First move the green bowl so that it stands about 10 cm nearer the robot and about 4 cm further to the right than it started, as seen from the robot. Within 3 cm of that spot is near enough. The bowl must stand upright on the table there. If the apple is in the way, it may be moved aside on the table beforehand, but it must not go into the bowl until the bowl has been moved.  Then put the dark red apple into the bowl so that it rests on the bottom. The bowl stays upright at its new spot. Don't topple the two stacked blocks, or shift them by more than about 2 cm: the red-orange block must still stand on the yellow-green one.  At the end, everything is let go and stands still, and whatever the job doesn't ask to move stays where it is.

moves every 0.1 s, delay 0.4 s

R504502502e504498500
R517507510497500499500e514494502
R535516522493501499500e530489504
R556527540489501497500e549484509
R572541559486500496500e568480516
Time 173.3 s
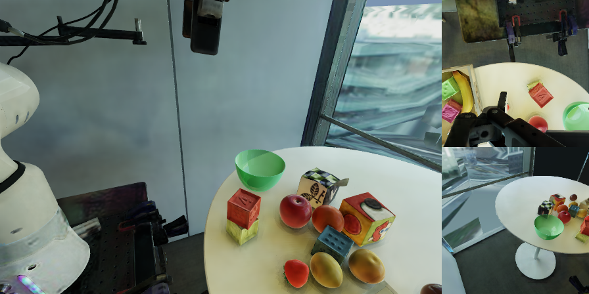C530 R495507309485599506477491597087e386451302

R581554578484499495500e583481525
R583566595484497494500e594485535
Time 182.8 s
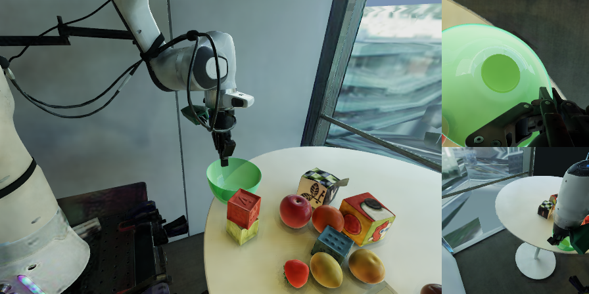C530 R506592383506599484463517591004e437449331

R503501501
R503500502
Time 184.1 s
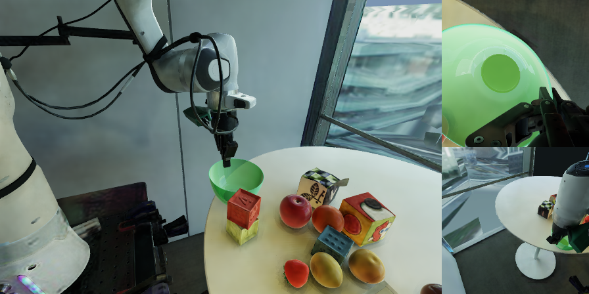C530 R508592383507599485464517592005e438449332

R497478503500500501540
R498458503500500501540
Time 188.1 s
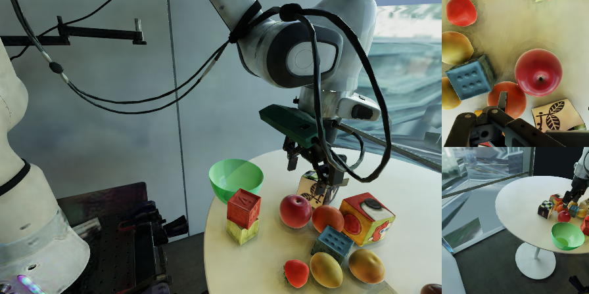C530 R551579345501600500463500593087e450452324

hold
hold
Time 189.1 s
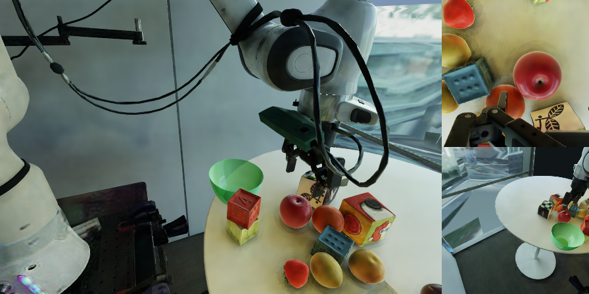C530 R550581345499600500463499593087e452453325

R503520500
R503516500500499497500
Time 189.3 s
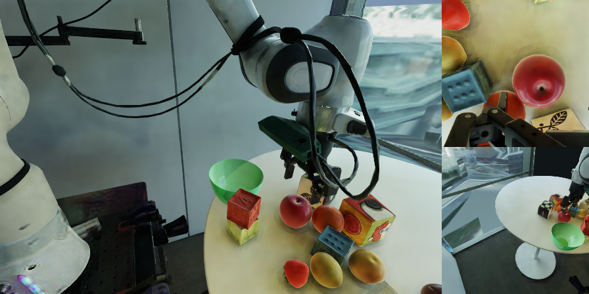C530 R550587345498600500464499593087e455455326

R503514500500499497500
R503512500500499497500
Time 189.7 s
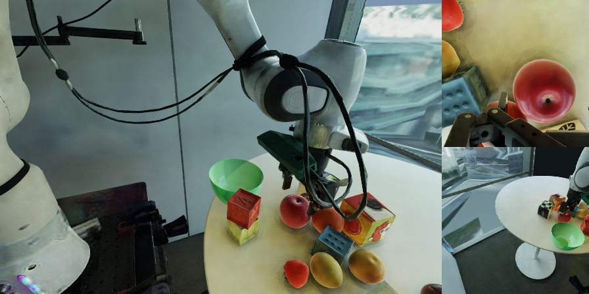C530 R550595345497600500464499593087e459457328

R503511500501500497500
R503510500500500497500
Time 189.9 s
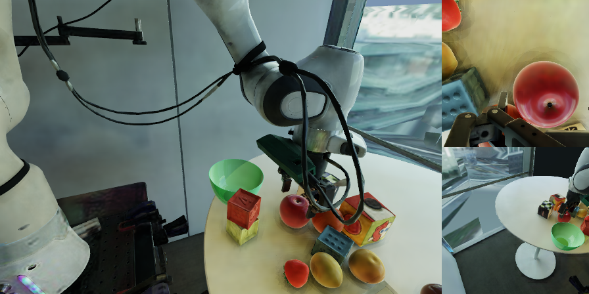C530 R550597345497600499463500593087e460458328

R503507500500500497500
R503504500500499497500
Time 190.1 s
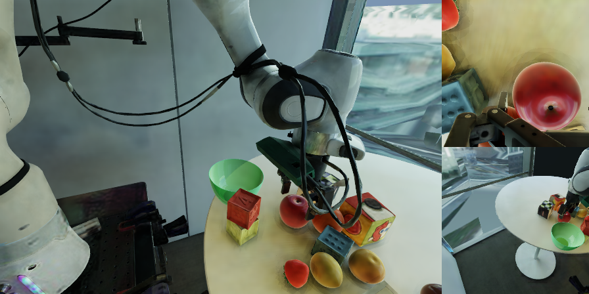C530 R550598345497600500463499593087e461459328

R504502500500499497500
R504500500500499497500
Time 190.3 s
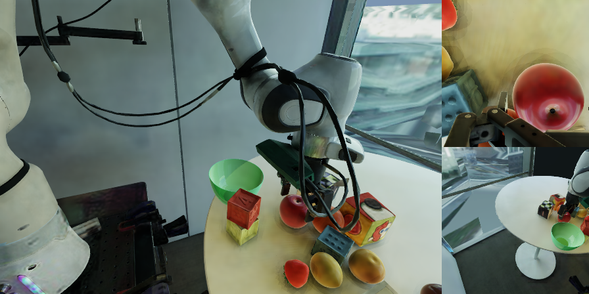C530 R550599345497600500463499593087e462459328

R504500500500500497500
R504500500500500497500
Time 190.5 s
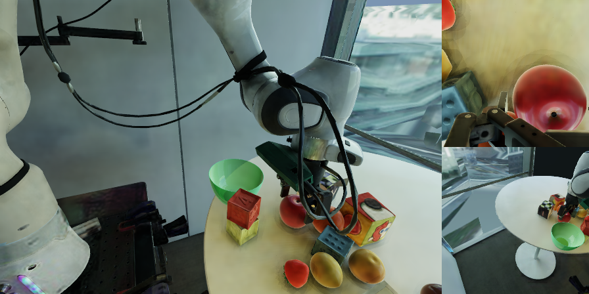C530 R550601345497600500463499593087e462460329

R502501500
hold
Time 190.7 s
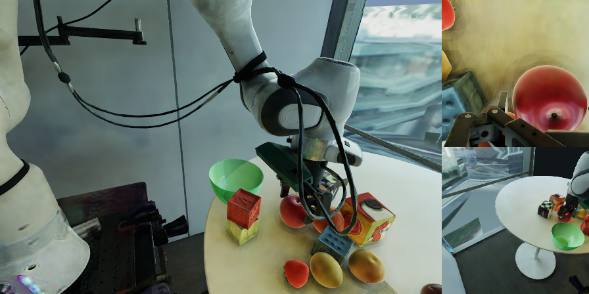C530 R550601345497600500463499593087e462460329

hold
R497501500
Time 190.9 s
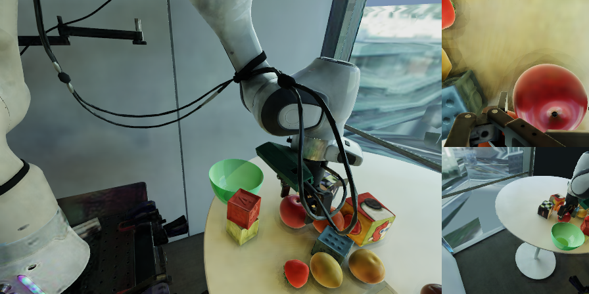C530 R551601345498600500463500593087e462460329

R497500500
R498499500
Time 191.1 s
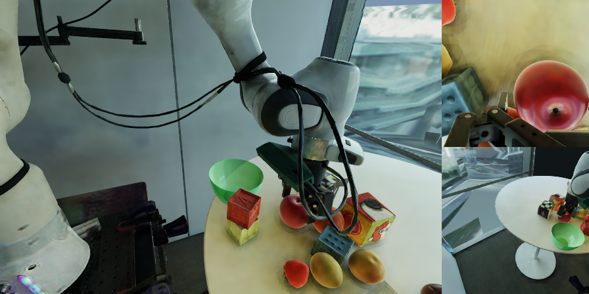C530 R552601345499600500463500593087e463460329

R498498500
R499498501
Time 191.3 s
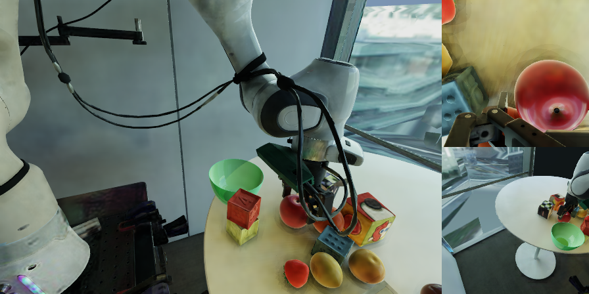C530 R552601345500600500463500593087e463460329

R499498501
R499498501
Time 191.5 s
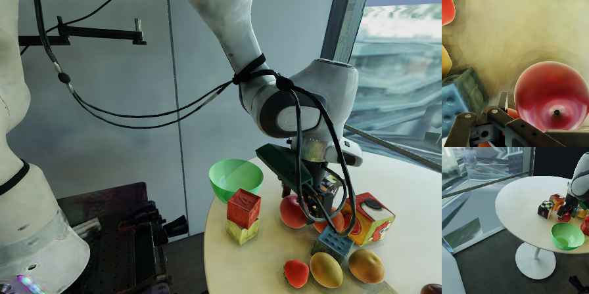C530 R551601345500600500463500593087e463460329

R499498500
R499498499
R499498499
R499498499
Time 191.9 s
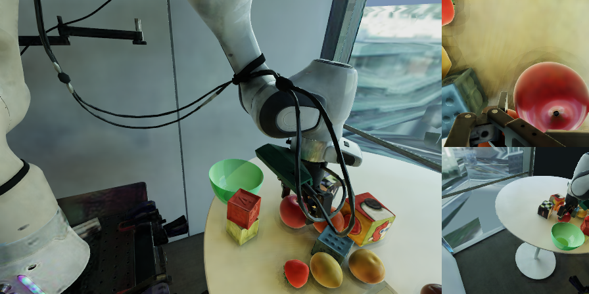C530 R551601345500600500463500593087e463460329

R499498499
hold
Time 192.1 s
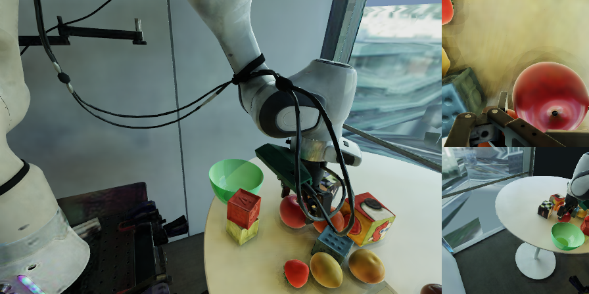C530 R551601345500600500463500593087e463460329

hold
R500500499500500500460
R500501499500500500460
R501501499500500500460
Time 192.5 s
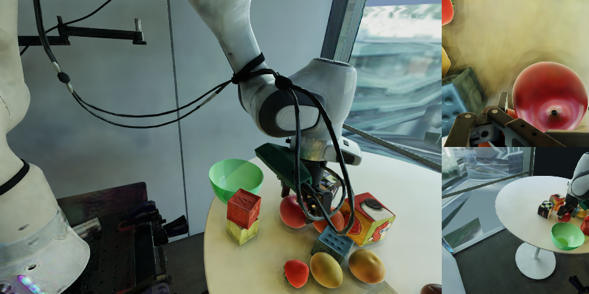C530 R551601345500600500463500593087e462460329

R501501499500500500460
R500501499500500500460
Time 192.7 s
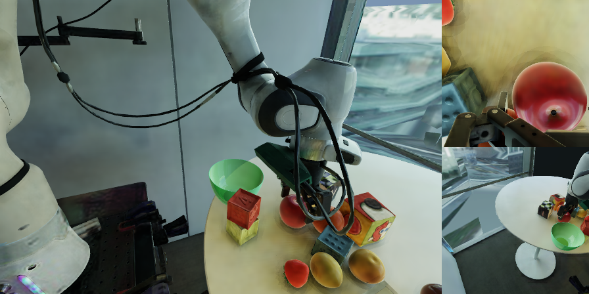C530 R551601345500600500463500593086e462460329

R500501499500500500460
R500501499500500500460
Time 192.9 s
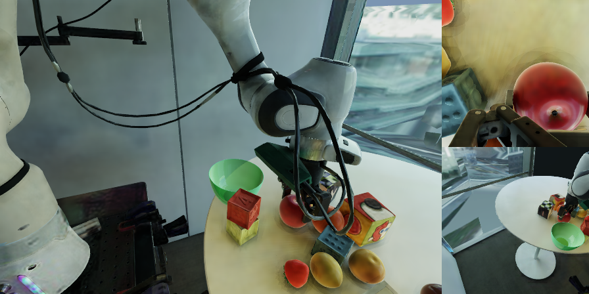C530 R551601345500600500463500593074e462460329

hold
hold
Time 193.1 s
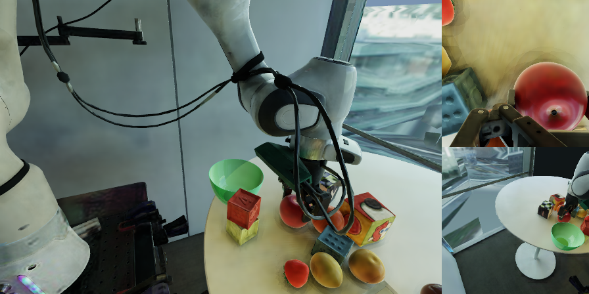C530 R551600345500600500463500593072e462460329

hold
hold
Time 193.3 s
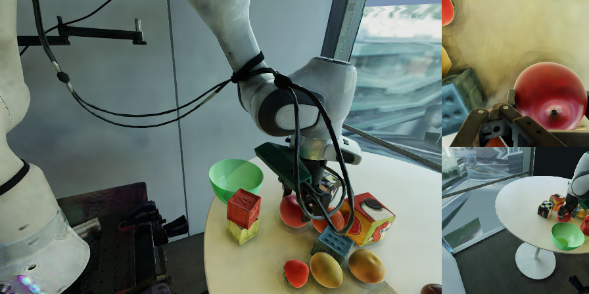C530 R551600345500600500463500593072e462460329

R500489499
R500477499
R500454500
R499434501
R487423507500498501490
R478419513500497501490
R465438520499495501490
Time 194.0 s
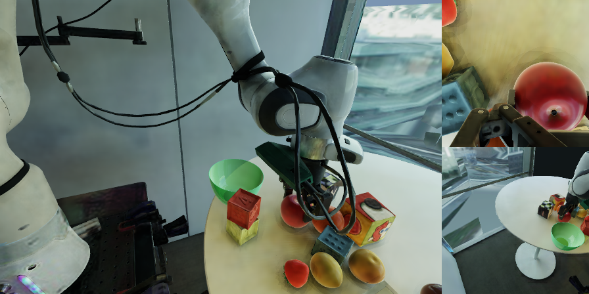C530 R552599345501600500463500593072e461459328

R455460523499493501490
R449479525499491502490
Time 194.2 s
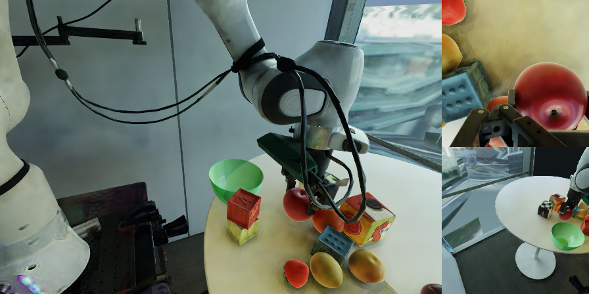C530 R552591345501600500463500593072e457456327

R460490518499493502490
R461494518499493502490
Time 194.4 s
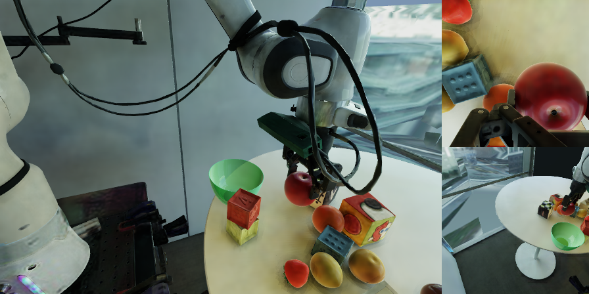C530 R550580346501600501461500592072e450452324

R462494519499493501490
R458493522499492500490
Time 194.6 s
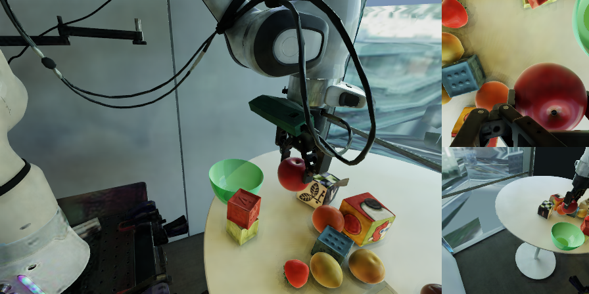C530 R545574350502600501458500591072e444449323

R466492519499493500490
R468492519499494499490
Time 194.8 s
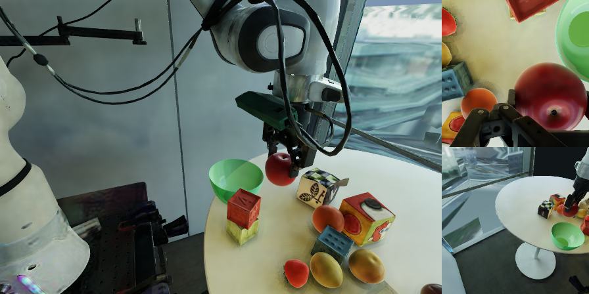C530 R538574353501600501455499589072e440448322

R471492517499494499490
R473493516499495498490
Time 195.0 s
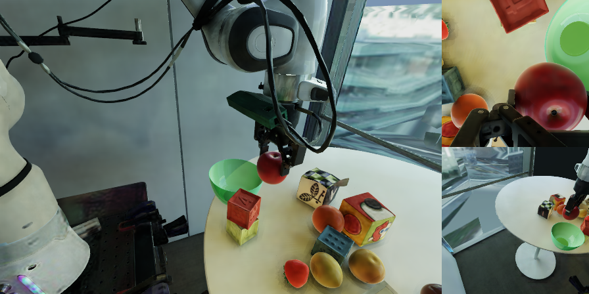C530 R533574355499600501452499588072e437447321

R476493515500495498490
R480493514500496498490
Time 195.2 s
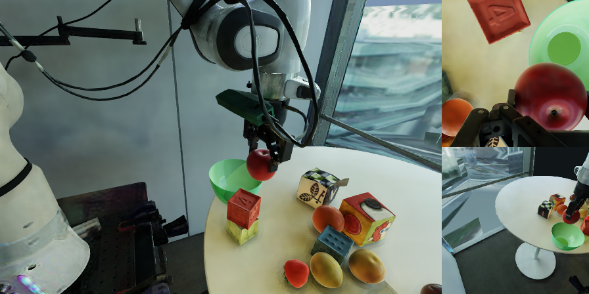C530 R528574358499600500448499586072e434446320

R487493510500497498490
R491496508
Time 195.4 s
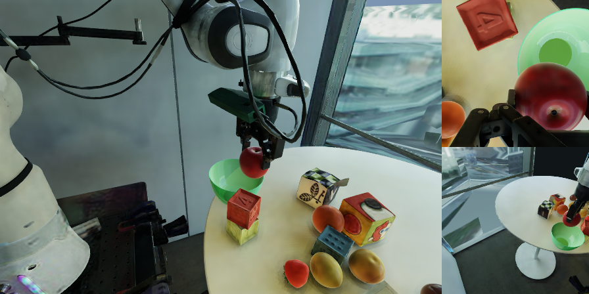C530 R523574361498600500446499584072e431446320

R494498507500498498490
R495501507
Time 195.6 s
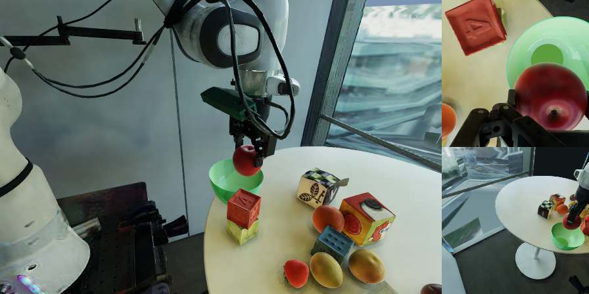C530 R520574362498600500444499583072e429445319

R495501508
R495502509500498498490
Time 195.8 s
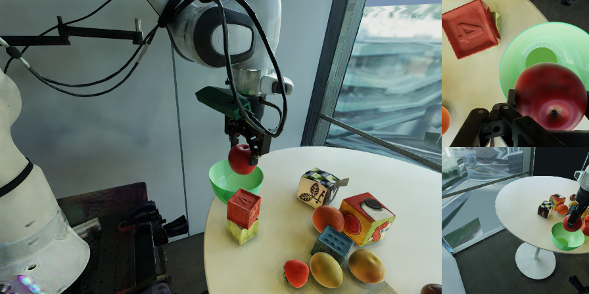C530 R517574363498600500443499582072e428445319

R495502509
R497500508
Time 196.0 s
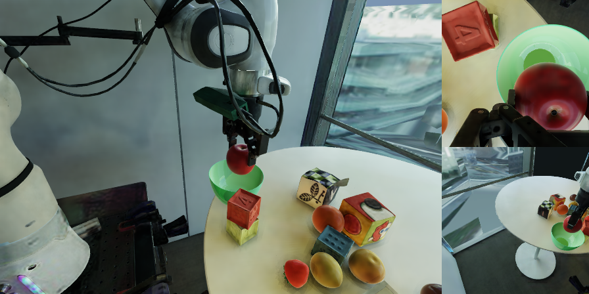C530 R516575364499600500442499582072e427445318

R500498507
R502496506
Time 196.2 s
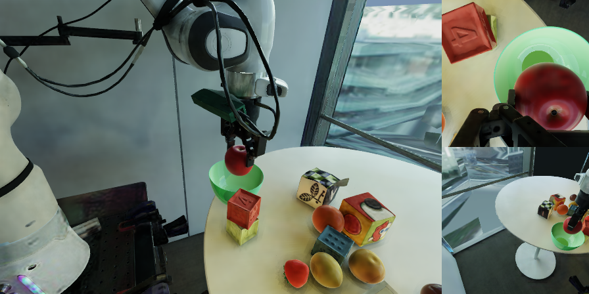C530 R515576364499600500442499581072e427445318

R503495506
R503495505
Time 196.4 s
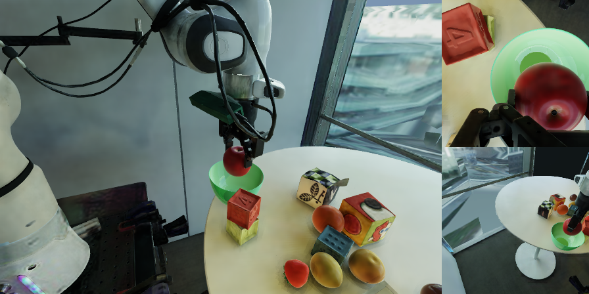C530 R514577365499600500441499581072e427445319

R503495505
R502495505
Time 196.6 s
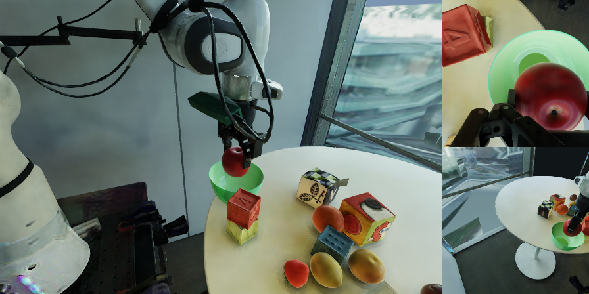C530 R514577365499600500441499580072e427445319

R502495503
R502496502
R502497500
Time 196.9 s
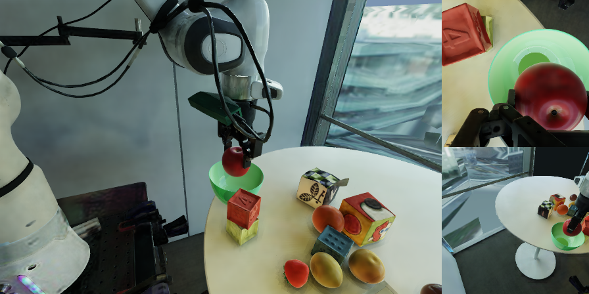C530 R514577365499600500441499580072e427445319

R502499499
hold
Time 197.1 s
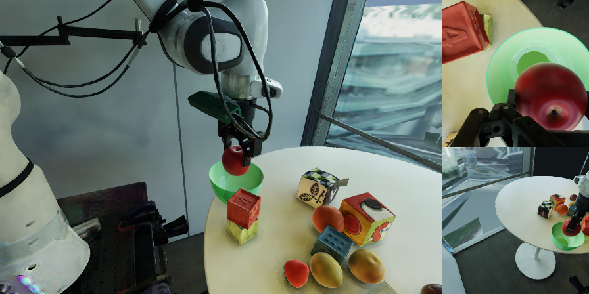C530 R514577366500600500441500580072e427445319

hold
hold
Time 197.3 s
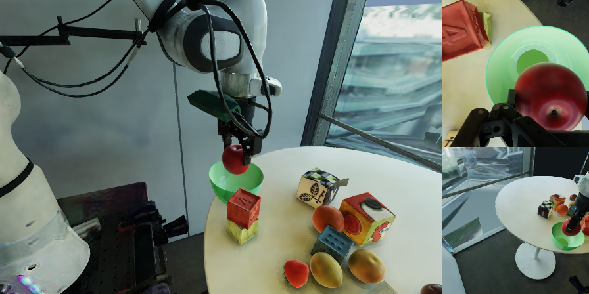C530 R514576366501600500441500580072e426445319

hold
hold
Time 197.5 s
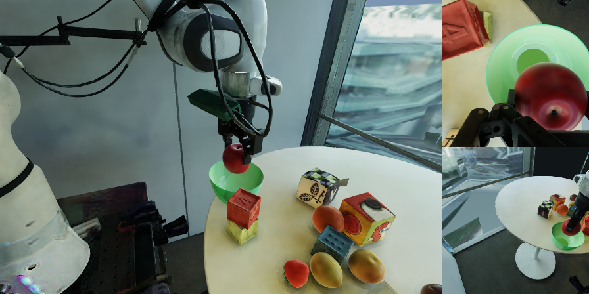C530 R514576366501600501441500580072e426445318

hold
hold
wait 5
